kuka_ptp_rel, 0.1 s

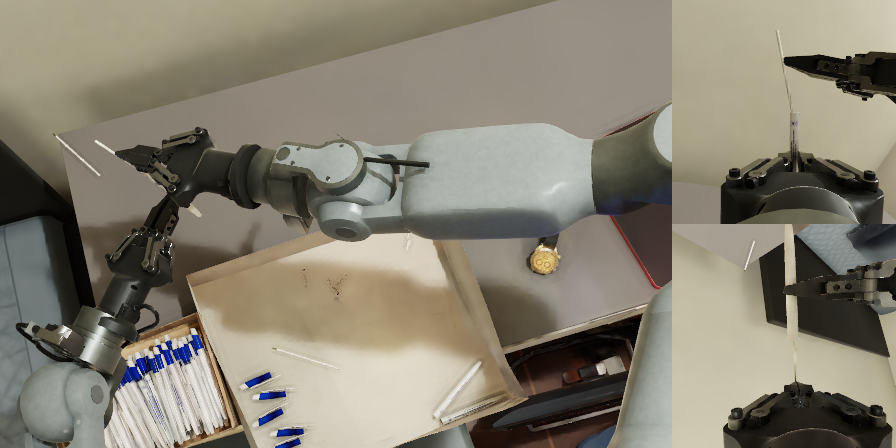R joints 19 50 -80 101 -92 -5 -12, 560 111 305, 54 76 -35, -78 61 12, 1. L joints 67 -70 -22 -95 -40 12 28, 520 73 221, 76 -65 -5, -54 -68 50, 9. Camera 152 -24 1248, 25 -8 -96, -32 -95 0

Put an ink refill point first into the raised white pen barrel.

R: PTP_REL {A1 -2.12, A2 -0.36, A3 -0.17, A4 -0.54, A5 -2.71, A6 -5.02, A7 0.17}
R: GRIP(0.0)
L: GRIP(0.0)
